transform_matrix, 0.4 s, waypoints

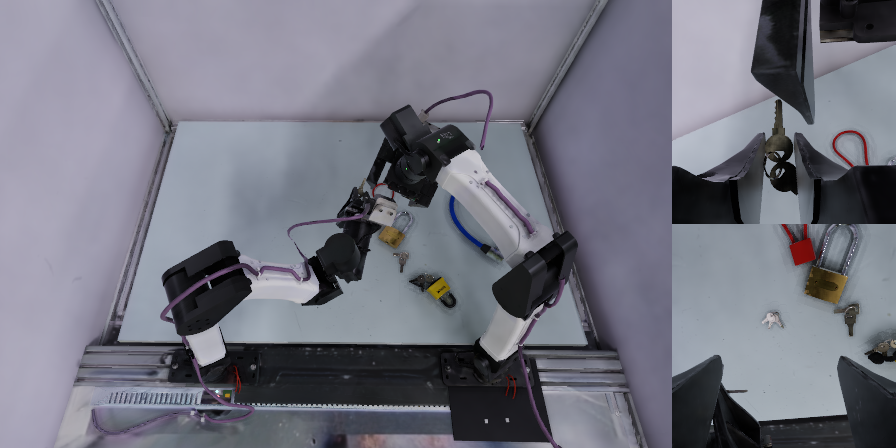R 332 -92 230, 48 5 -88, -34 -91 -23, 85. L 319 -19 239, 96 -21 16, -15 -93 -35, 19. Camera -186 26 966, 51 1 -86, 1 -100 0
right matrix: 0.812 -0.336 0.477 0.332 -0.407 -0.912 0.050 -0.092 0.418 -0.235 -0.878 0.230; gripper: 0.085
left matrix: -0.219 -0.146 0.965 0.319 -0.315 -0.925 -0.212 -0.019 0.923 -0.350 0.157 0.239; gripper: 0.019

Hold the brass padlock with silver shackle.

right matrix: 0.833 -0.553 -0.022 0.349 -0.553 -0.833 -0.017 -0.119 -0.008 0.026 -1.000 0.044; gripper: 0.086
left matrix: -0.221 -0.146 0.964 0.319 -0.312 -0.926 -0.211 -0.019 0.924 -0.348 0.159 0.240; gripper: 0.000
